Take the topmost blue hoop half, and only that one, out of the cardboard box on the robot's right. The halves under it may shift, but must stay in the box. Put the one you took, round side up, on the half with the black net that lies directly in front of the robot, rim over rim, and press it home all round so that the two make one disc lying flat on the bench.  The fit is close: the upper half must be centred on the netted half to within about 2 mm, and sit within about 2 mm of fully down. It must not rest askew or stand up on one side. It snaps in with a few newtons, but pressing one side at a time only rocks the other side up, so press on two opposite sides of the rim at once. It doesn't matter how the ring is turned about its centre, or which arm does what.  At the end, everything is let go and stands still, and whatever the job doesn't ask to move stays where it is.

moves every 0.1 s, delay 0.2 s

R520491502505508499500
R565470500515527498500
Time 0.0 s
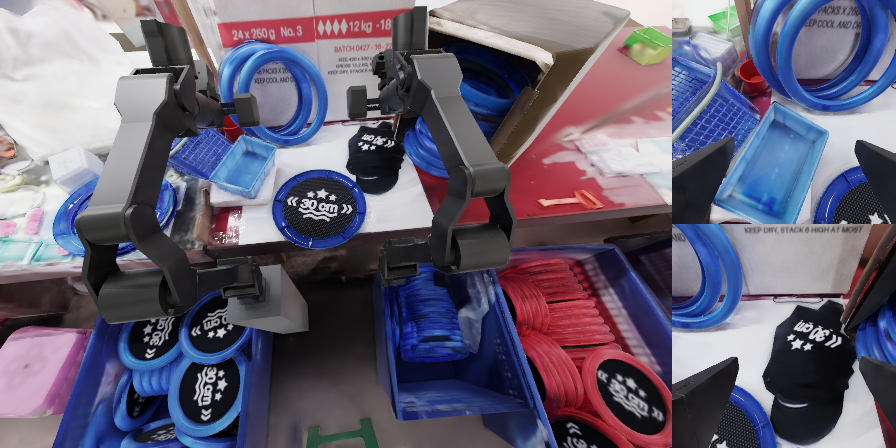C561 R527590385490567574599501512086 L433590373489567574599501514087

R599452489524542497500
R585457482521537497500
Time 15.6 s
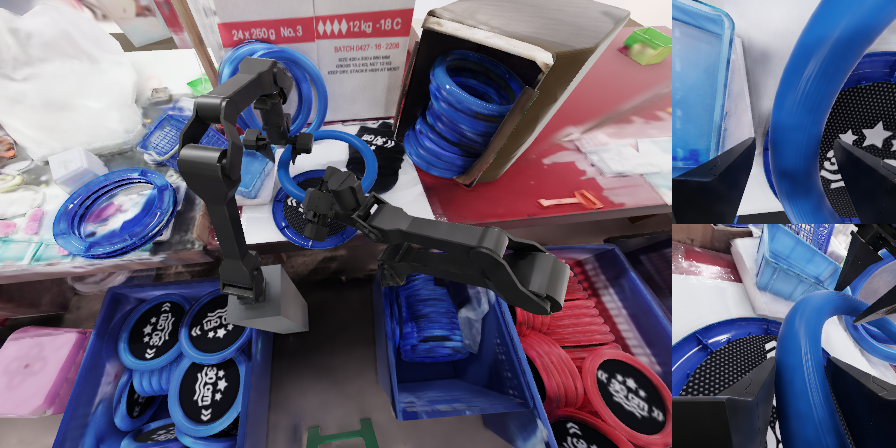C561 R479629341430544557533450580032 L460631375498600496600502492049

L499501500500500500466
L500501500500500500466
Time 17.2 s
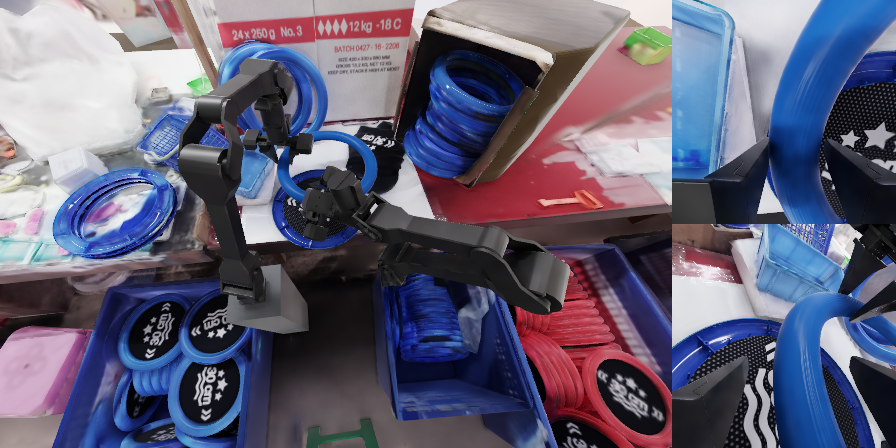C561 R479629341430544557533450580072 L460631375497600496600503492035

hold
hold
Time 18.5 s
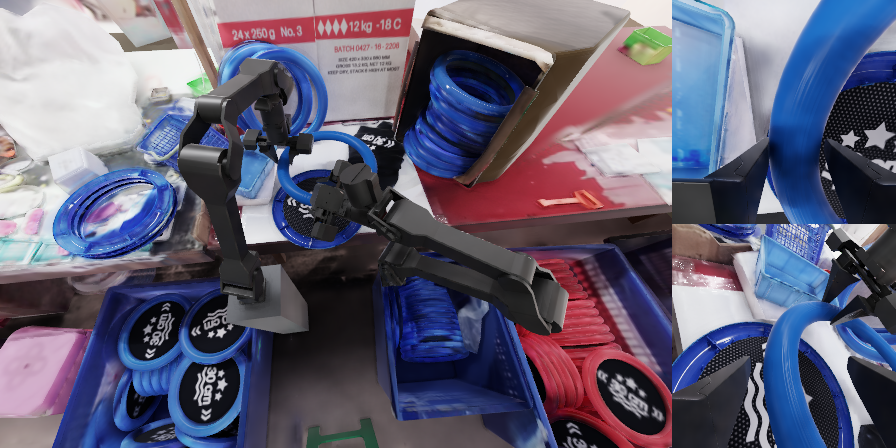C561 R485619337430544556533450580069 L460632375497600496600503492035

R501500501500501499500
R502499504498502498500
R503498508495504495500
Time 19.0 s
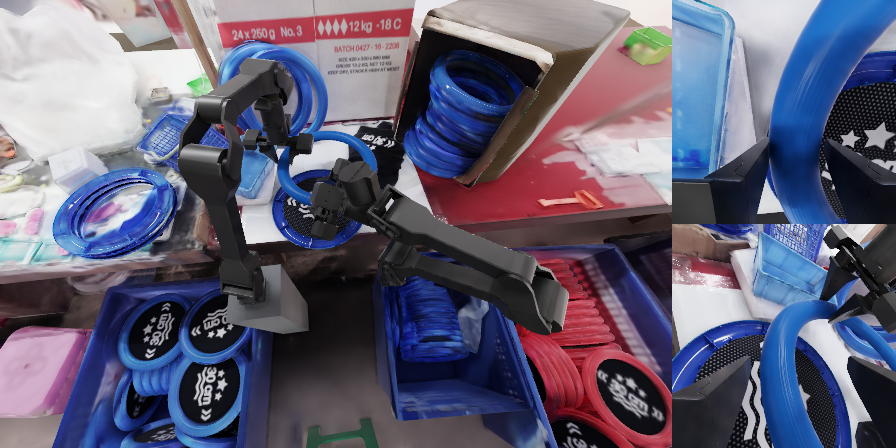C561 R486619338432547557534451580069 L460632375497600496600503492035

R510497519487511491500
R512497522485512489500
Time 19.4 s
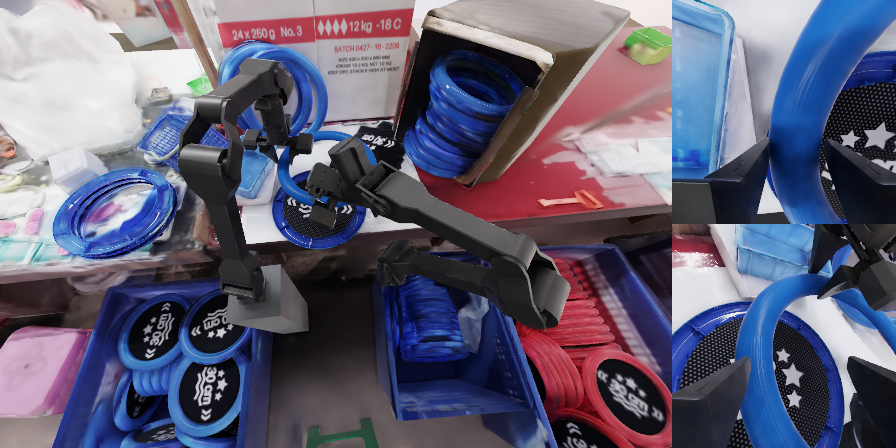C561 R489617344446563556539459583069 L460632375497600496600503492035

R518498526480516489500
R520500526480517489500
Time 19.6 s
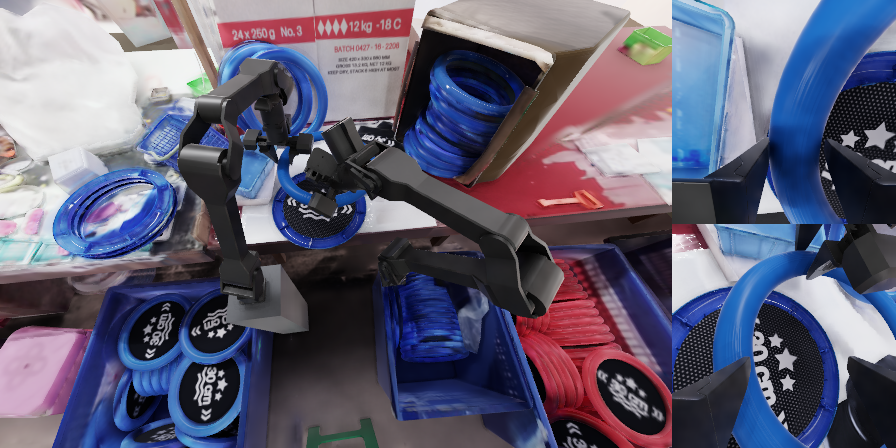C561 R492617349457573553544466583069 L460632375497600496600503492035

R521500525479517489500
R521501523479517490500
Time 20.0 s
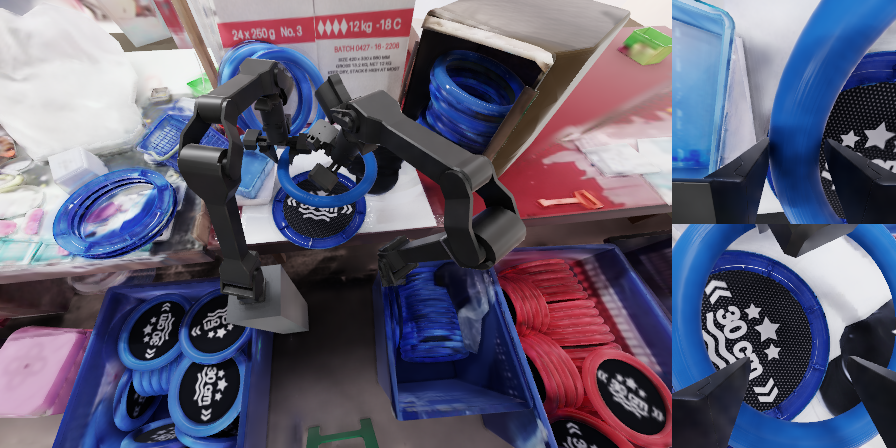C561 R499616359480591536559482578069 L460632375497600496600503492035

R522504518482516494500
R521504514483514495500
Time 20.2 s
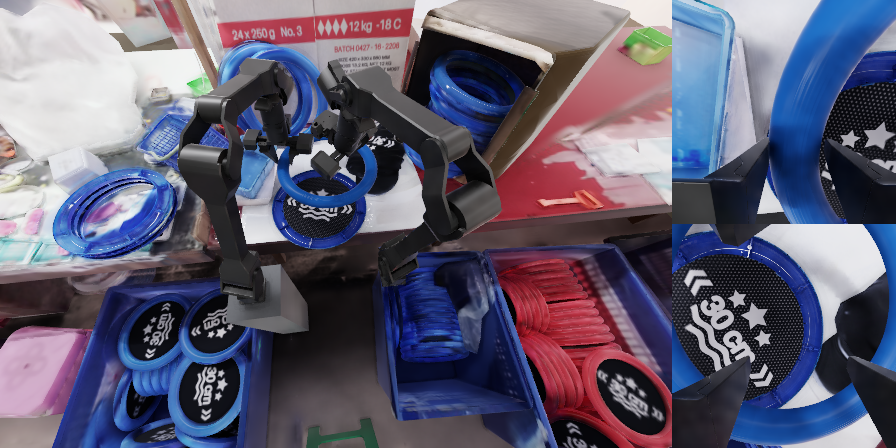C561 R504616363490596525568488573069 L460632375497600496600503492035

R519503511485512495500
R515503509489509496500
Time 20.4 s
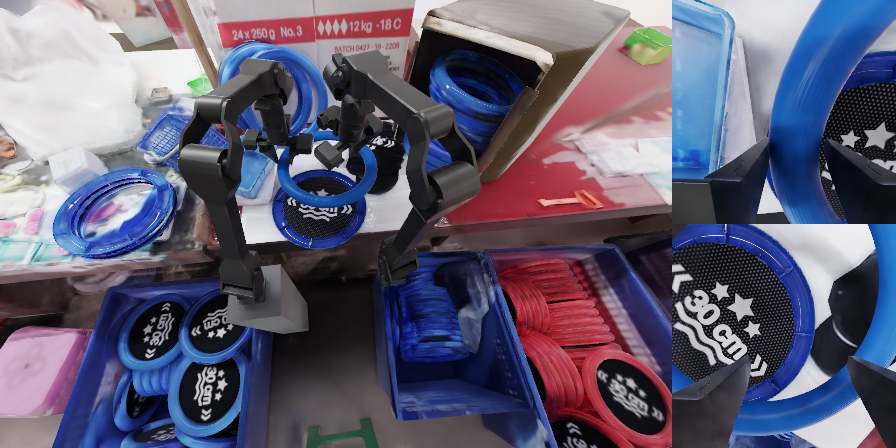C561 R508617366496599514575494566069 L460632375497600496600503492035

R512503506492507497500
R507501504495504499500
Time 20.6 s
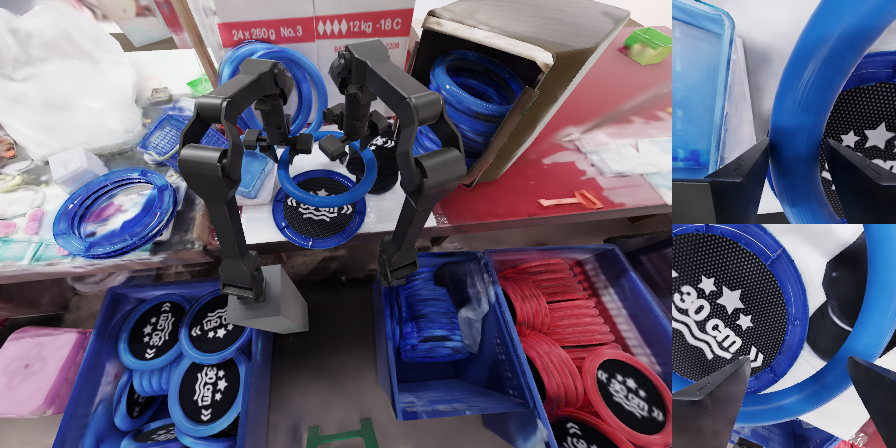C561 R512618369499600504580498560069 L460632375497600496600503492035

R503500502498502499500
hold
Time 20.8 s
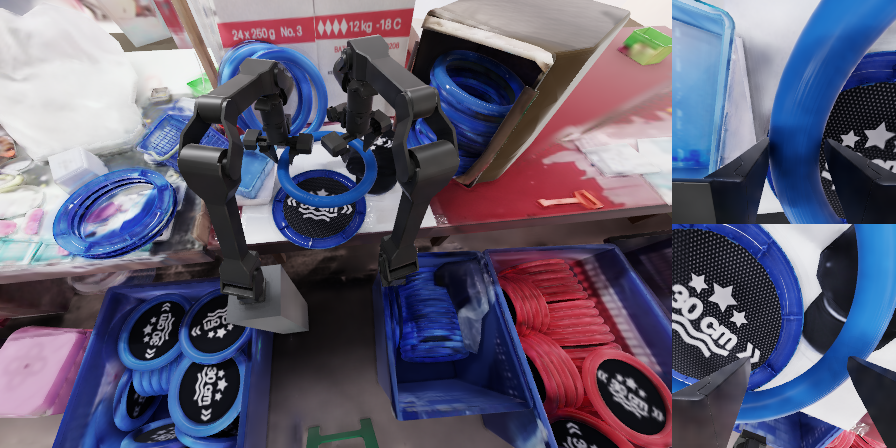C561 R514618370501600500582499557069 L460632375497600496600503492035

hold
hold
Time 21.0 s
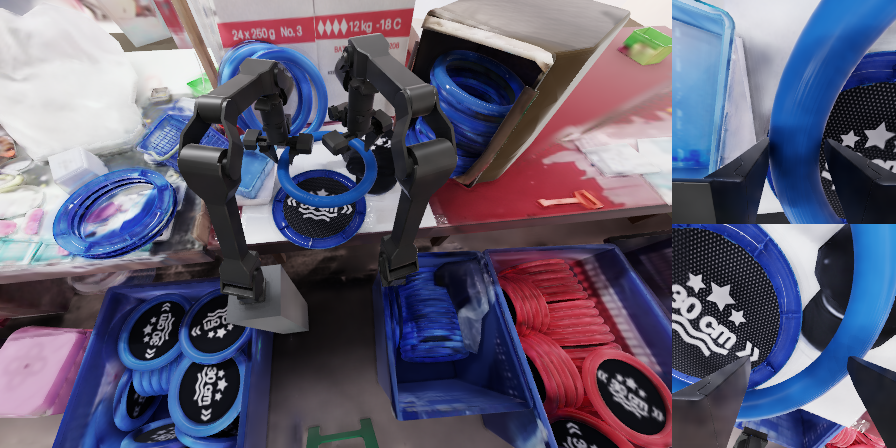C561 R514618370501600498583500556069 L460632375497600496600503492035

hold
hold
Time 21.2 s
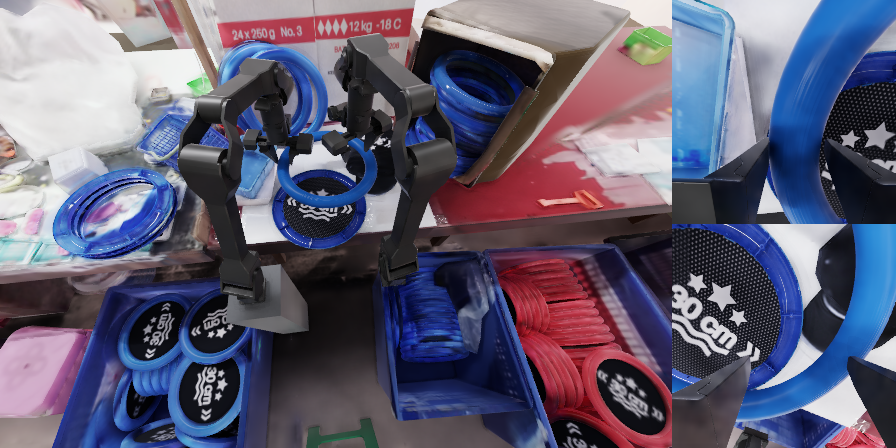C561 R514618370501600498583500556069 L460632375497600496600503492035

L500500498
L501501493500496500490
L501503485500491500490
L502504477500488500490
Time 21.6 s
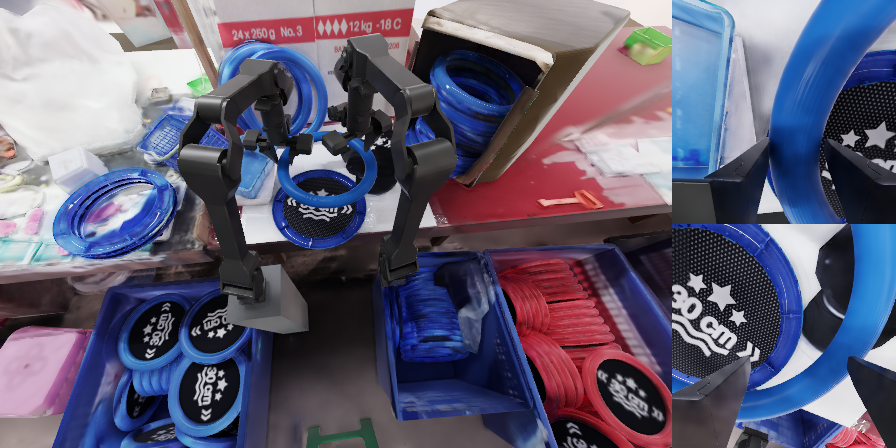C561 R514618370501600498583500556069 L460632374497600496600503492035

L502506471500485500490
L502508465500482501490
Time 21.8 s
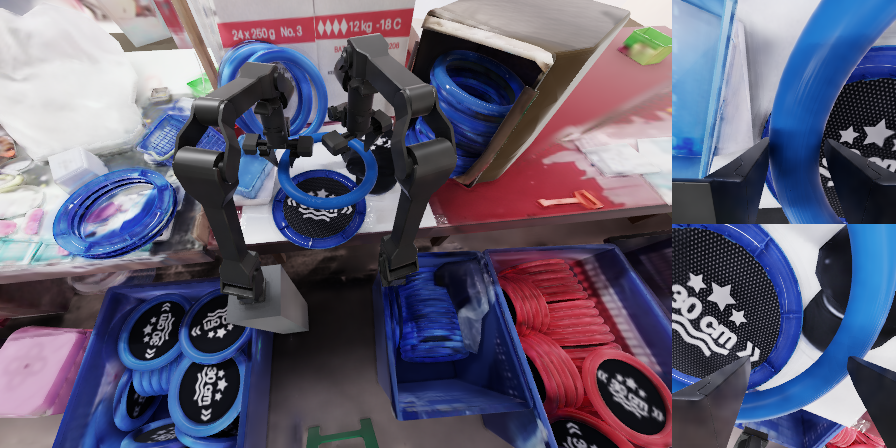C561 R514618370501600498583500556069 L461632371497600496600503500035

L501512461500480501490
L499515458500480500490
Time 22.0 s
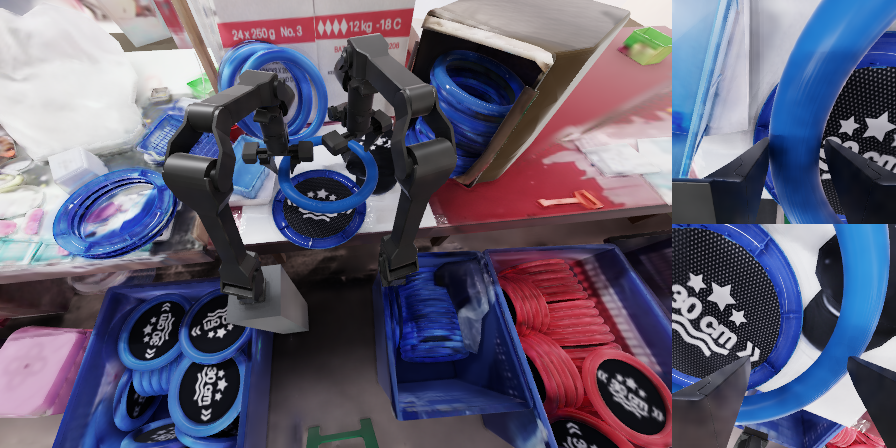C561 R514618370501600498583500556069 L461633365497600495599504510035

L498516458501479500490
L497518458501480500490
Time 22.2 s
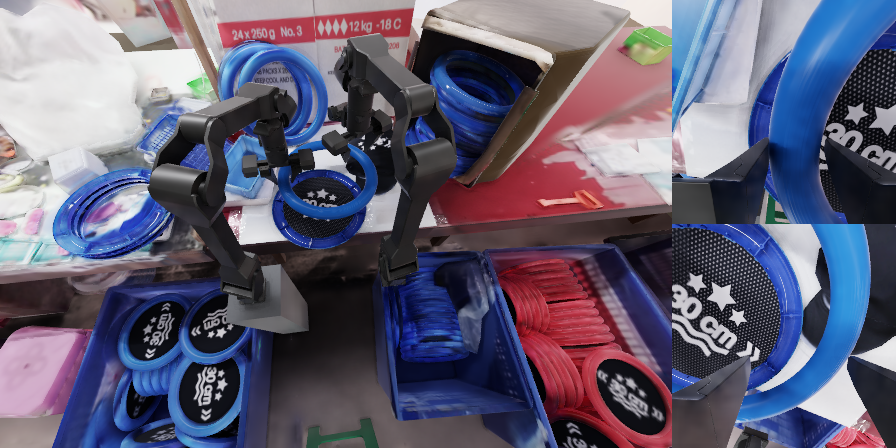C561 R514618370501600498583500556069 L461635356496600495597505524035

L496519461500481500490
L496519464500483500490
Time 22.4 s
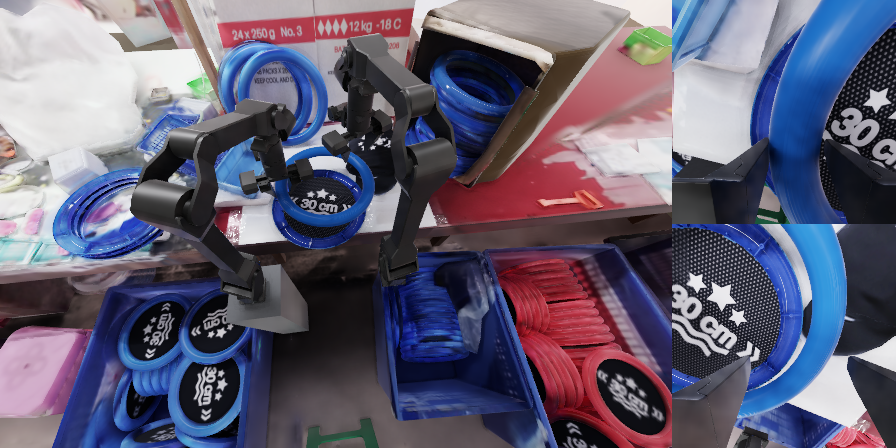C561 R514618370501600498583500556069 L461639348496600495592505538035

L496516470500486500490
L497512477500490500490
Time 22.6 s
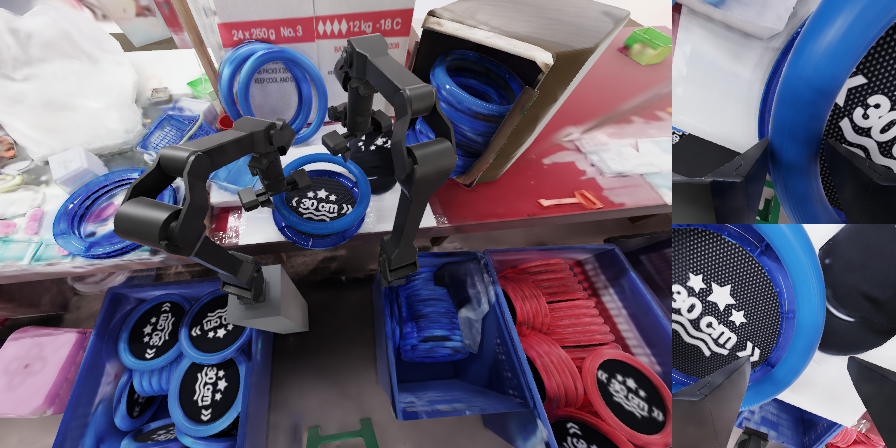C561 R514618370501600498583500556069 L460642340496600495587506550035

L498507487501494500490
L499503495
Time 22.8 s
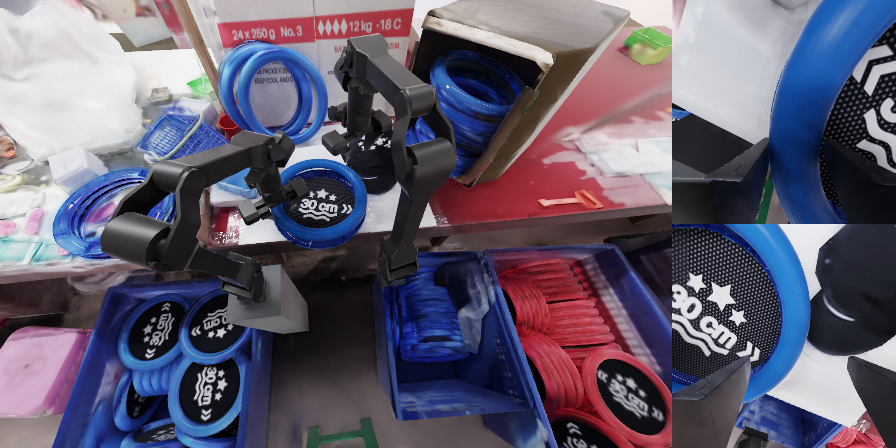C561 R514618370501600498583500556069 L459645334496600495582506557035

hold
hold
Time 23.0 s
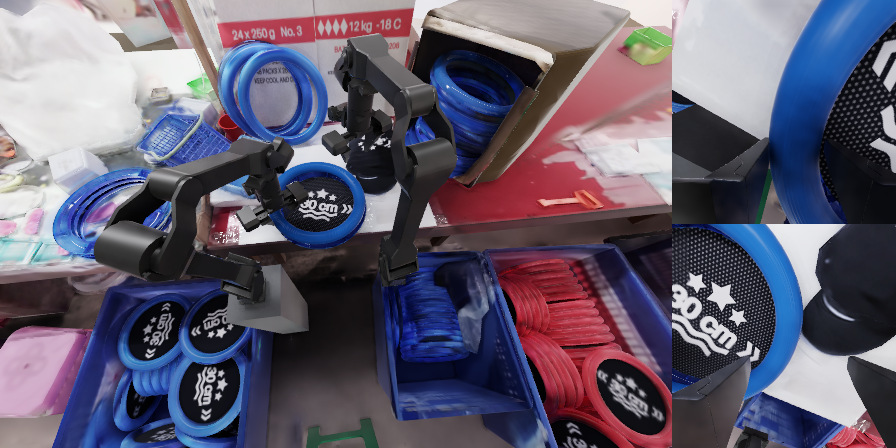C561 R514618370501600498583500556069 L459646332496600495580506560035

hold
hold
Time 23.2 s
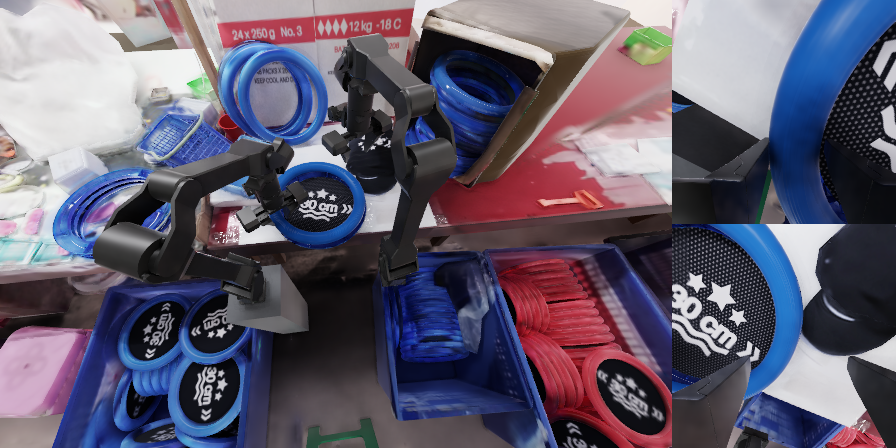C561 R514618370501600498583500556069 L459646332496600496580505560035

R500505500500500500494 L502506500
R500509500500500500494 L504511499500500498490
R499512500500500500495 L505515498
R499508500 L504510499501499498490
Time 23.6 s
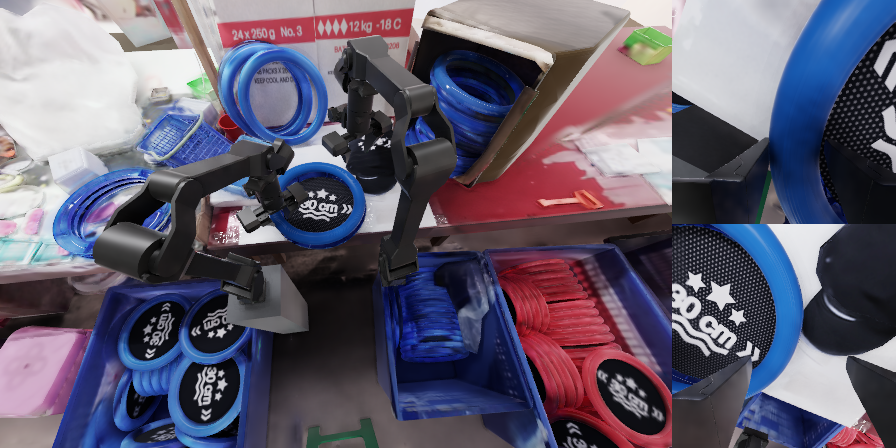C561 R514620370502600498583500556063 L459647332496600496580505560035

R500509500500500500491 L502508499
R500512500500500500494 L500506500
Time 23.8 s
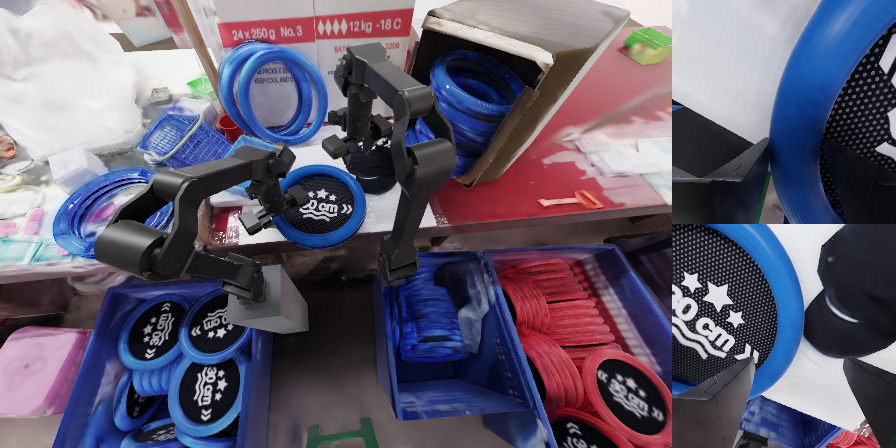C561 R514622370502600498583500556063 L460650332498600497580504560035

R499512500 L500505500
R500512501500500501494 L500503499499500500516
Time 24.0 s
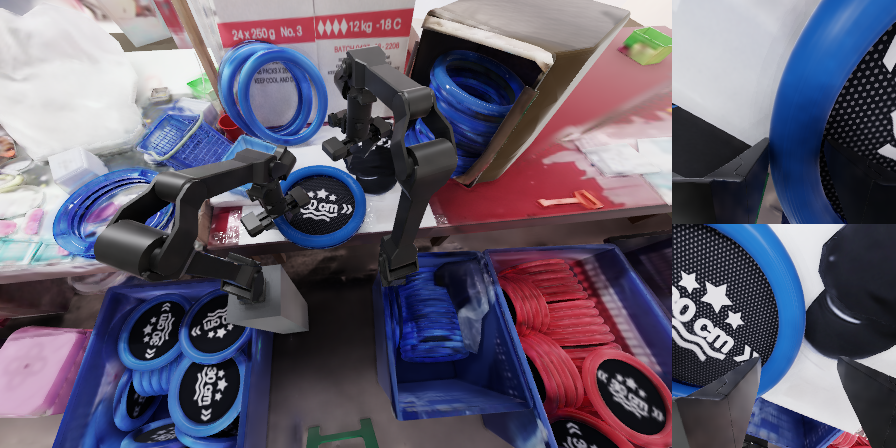C561 R514624370502600498583500556054 L460651332498600497580503561035

R500513501500500501488 L500501499499500500516
R500512501 L500500500500500500515
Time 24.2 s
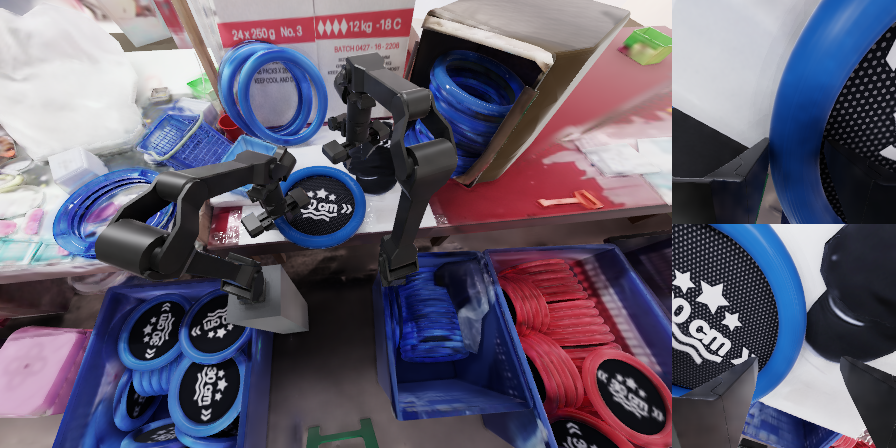C561 R514626370502600498583500556054 L460652332499600497579503561035

R500512501500500500494
R499513500500500500491
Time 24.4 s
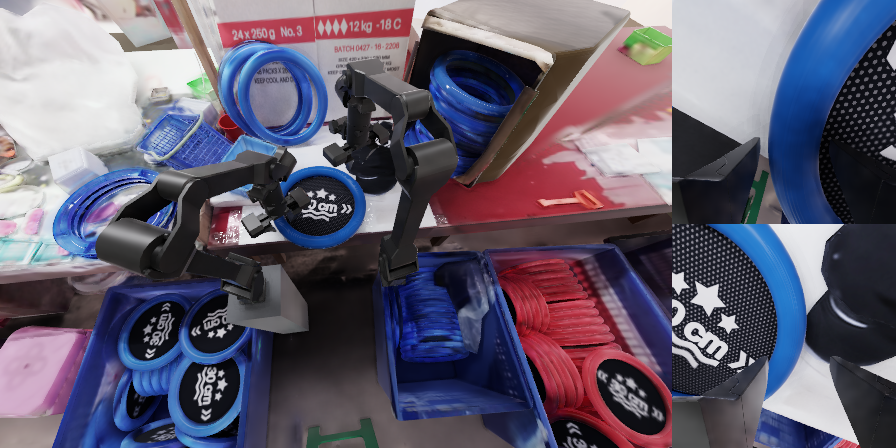C561 R514629370501600498583500556046 L460652332499600497579503561050

R499512500
R500511500500500500495 L500496500
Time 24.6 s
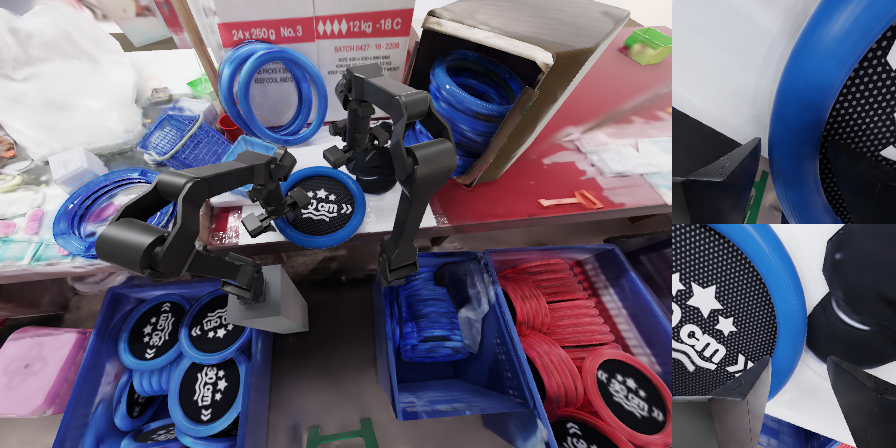C561 R514631370501600498583500556037 L460652332499600497579503561048

R500510501500500500491 L500493500
R499510501 L500491500
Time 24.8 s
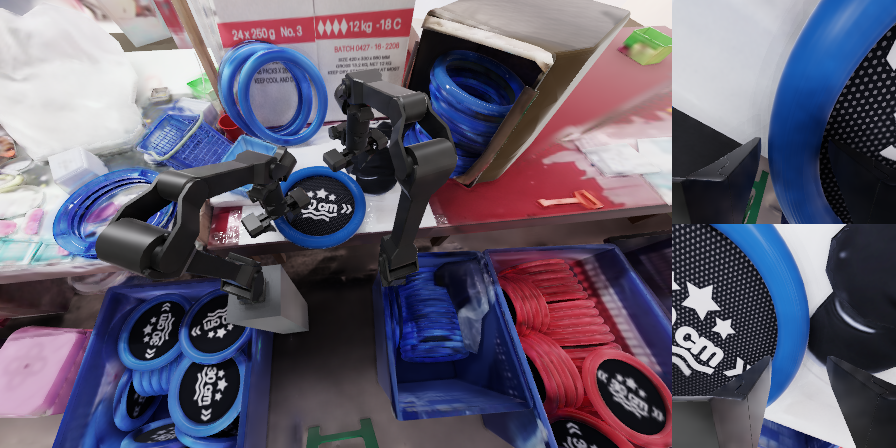C561 R514633370501600498583500556035 L460652332499600497579503561048

R499508500 L500492500
R500508500500500500491 L499492501499501500500
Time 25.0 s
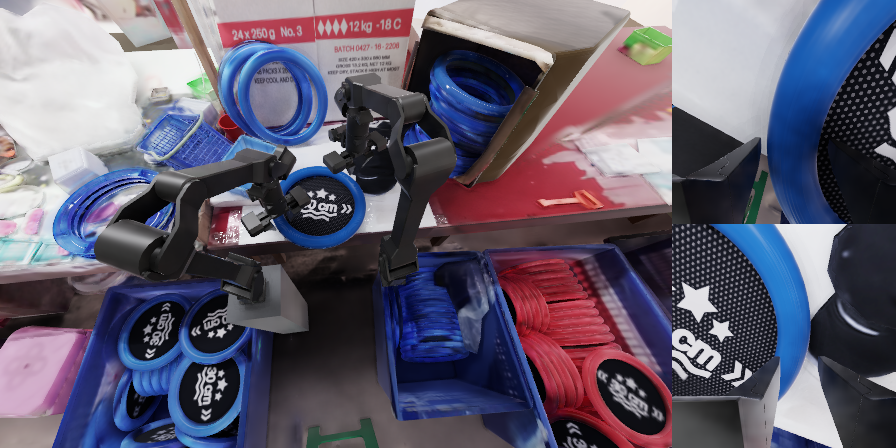C561 R514635370501600498583500556029 L460651332499600497579503561048

R500507501500500500494 L499493502499502500500
R500507500 L499493502499502500500
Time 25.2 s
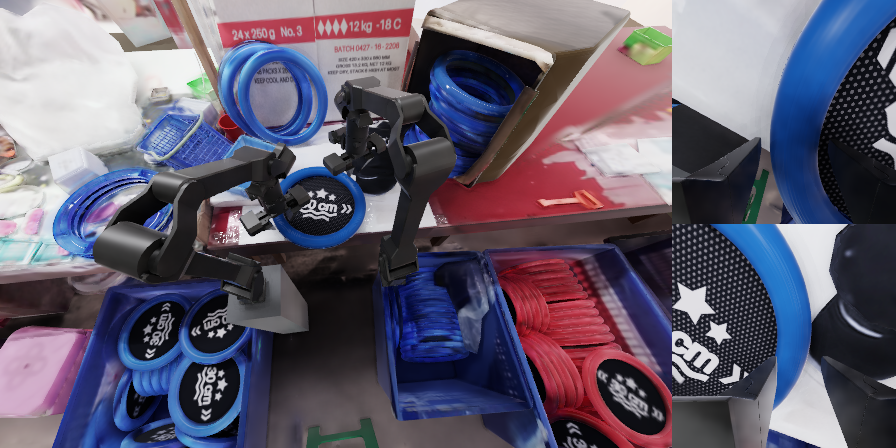C561 R514637370501600498583500556027 L460649332499600497579503561048

R500506501 L499495502499502500500
R500506501 L499495502499502500500
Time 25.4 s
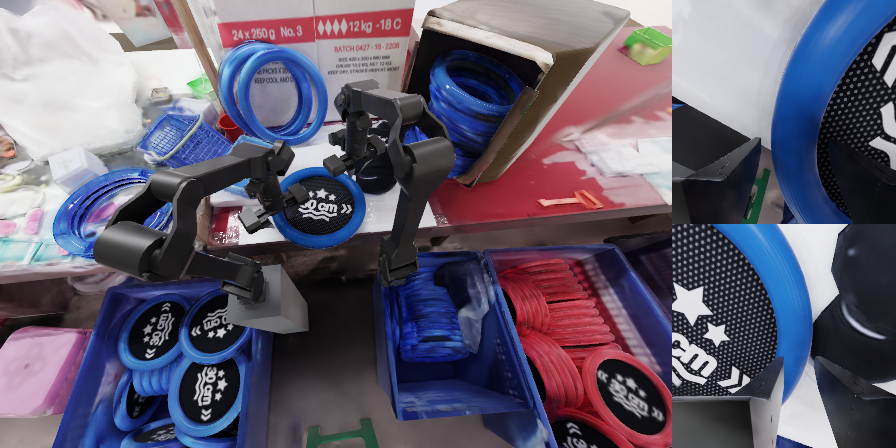C561 R514638370501600497583500556024 L460648332498600496580504560048

R499505500 L499495501
R499504500 L499496501500502500500
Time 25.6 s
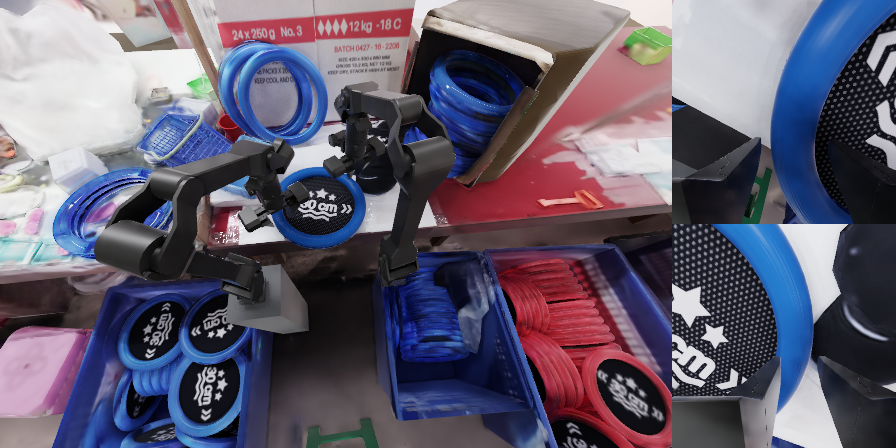C561 R514639370501600497583500556026 L460647332499600495581504559048

R500504500500500500494 L499499501500501500466
R500504501500500500494 L500500500500500500466
